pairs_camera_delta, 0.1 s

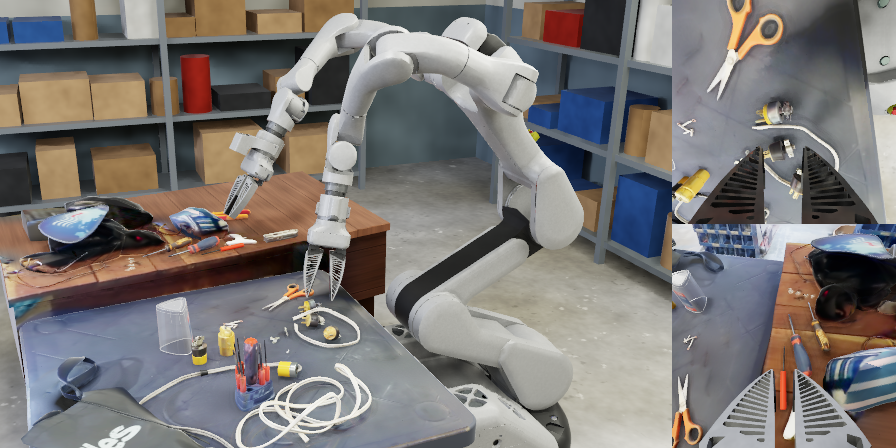R -286 -35 2081, -47 88 -2, -55 -28 78, 24. L -39 167 1846, -15 99 2, 98 15 11, 50. Camera 864, 0 -94 -34

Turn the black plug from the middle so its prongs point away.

R: position x=+0 y=+0 z=+0 rotation rx=+0.1 ry=+0.0 rz=+0.0 grip=+2 | L: position x=+9 y=+1 z=-12 rotation rx=-4.1 ry=+17.3 rz=-0.6 grip=+1
